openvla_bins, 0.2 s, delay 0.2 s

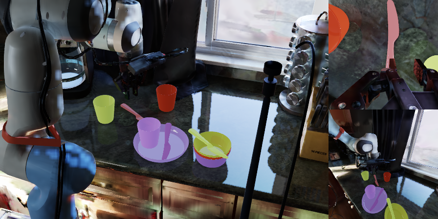R -119 -55 1431, -2 80 59, -75 39 -54, 33. Camera 889, 0 -81 -59

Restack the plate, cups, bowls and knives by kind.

128 128 128 128 128 128 92
